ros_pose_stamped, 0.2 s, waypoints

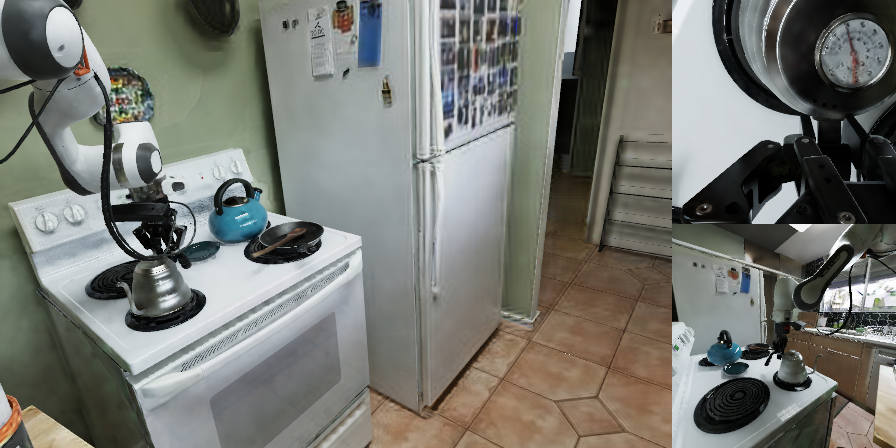R 519 303 108, 3 2 -100, -39 92 1, 28. Camera -78 -605 555, 78 51 -37, 52 -85 -8
pose: {position: {x: 0.5186, y: 0.3033, z: 0.1085}, orientation: {x: -0.198, y: 0.980, z: 0.006, w: 0.016}}
gripper: {position: 0.0279}

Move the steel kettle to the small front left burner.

pose: {position: {x: 0.5186, y: 0.2966, z: 0.1082}, orientation: {x: -0.201, y: 0.979, z: 0.008, w: 0.031}}
gripper: {position: 0.0000}
